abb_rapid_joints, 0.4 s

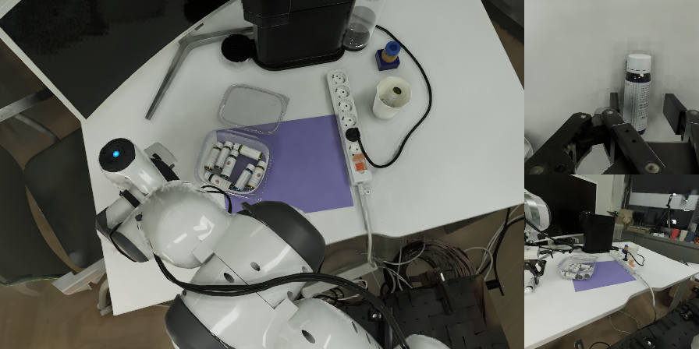R joints 37 42 -2 -108 4 151 43, 513 350 24, 1 -1 -100, 21 98 0, 48. Camera 182 156 1163, 28 -6 -96, -22 -97 0
MoveAbsJ [36.8,42.2,-1.9,-108.3,4.3,151.3,43.0], vmax, fine, tool0;
g_MoveTo 48.3;

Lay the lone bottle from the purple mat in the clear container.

MoveAbsJ [36.8,41.9,-1.8,-108.4,4.2,150.8,42.9], vmax, fine, tool0;
g_MoveTo 8.2;
